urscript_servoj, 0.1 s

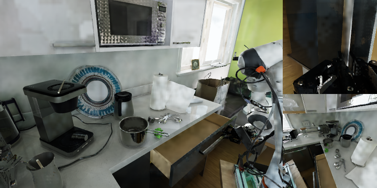R joints -23 19 -61 -154 108 124 -62, 137 -421 -75, 66 -32 -68, 60 -31 73, 16. Camera 327 536 547, 40 -85 -36, -91 -42 0
servoj([-0.4080, 0.3401, -1.0599, -2.6891, 1.8832, 2.1641, -1.0746])
rq_move(209)

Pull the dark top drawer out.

servoj([-0.4070, 0.3111, -1.0986, -2.7199, 1.8540, 2.1900, -1.0994])
rq_move(255)
